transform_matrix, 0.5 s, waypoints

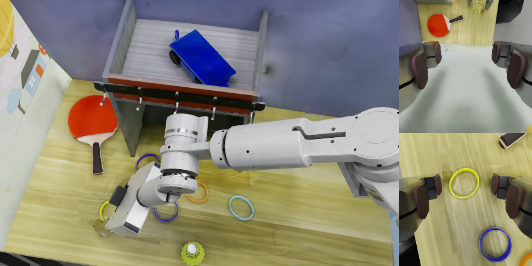R 344 222 38, 11 45 -89, 96 -27 -2, 101. L 427 433 514, -1 -3 -100, -100 0 1, 102. Camera 61 -51 1092, 45 7 -89, 15 -99 0
right matrix: 0.249 0.962 0.112 0.344 0.850 -0.272 0.451 0.222 0.464 -0.017 -0.886 0.038; gripper: 0.101
left matrix: -0.003 -1.000 -0.005 0.427 -1.000 0.003 -0.026 0.433 0.026 0.005 -1.000 0.514; gripper: 0.102

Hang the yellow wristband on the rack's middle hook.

right matrix: 0.242 0.964 0.111 0.341 0.855 -0.267 0.445 0.228 0.458 -0.013 -0.889 0.028; gripper: 0.078
